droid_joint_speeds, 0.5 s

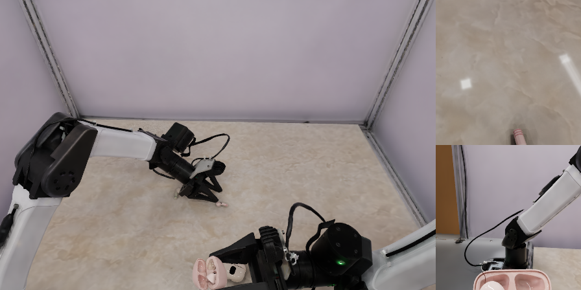R joints 72 93 22 81 -27 5, 48 -3 221, -16 97 16, 99 17 -1, 49. L joints -33 135 94 -25 51 61, 354 15 39, -20 -80 -57, -96 26 -2, 32. Camera -146 -6 657, 75 2 -66, 3 -100 0

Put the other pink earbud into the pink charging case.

[0.00, 0.00, 0.00, 0.00, 0.00, 0.00, 0.57, 0.00, 0.01, 0.00, 0.00, 0.00, 0.00, 0.65]
